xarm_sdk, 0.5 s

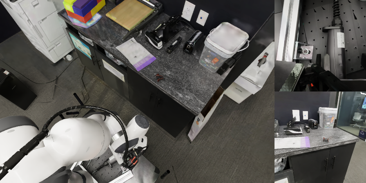R 248 -42 51, -42 9 -90, 21 98 0, 73. Camera 215 -209 1060, 33 31 -89, 68 -73 0
arm.set_servo_cartesian([248.4, -42.2, 50.8, -180.0, -25.7, 167.7])
arm.set_gripper_position(699)

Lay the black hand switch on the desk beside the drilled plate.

arm.set_servo_cartesian([230.0, -37.7, 8.0, -180.3, -26.2, 168.3])
arm.set_gripper_position(635)
